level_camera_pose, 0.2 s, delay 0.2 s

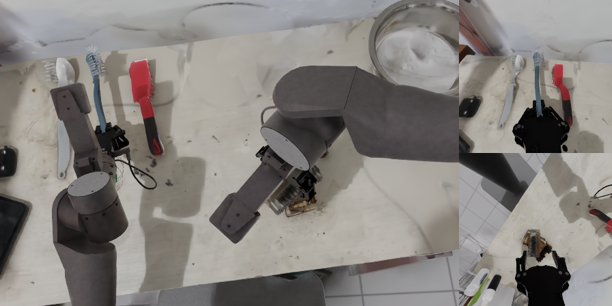R 67 702 186, 0 100 3, -72 -2 69, 68. L -258 792 304, -19 67 72, 97 -1 26, 12. Camera 850, -3 95 31, 100 3 0
R517675297500600503428498569068 L436698326481567572597499526012

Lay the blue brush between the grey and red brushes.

R518677294500600502427499569069 L435698326480567572597500526000
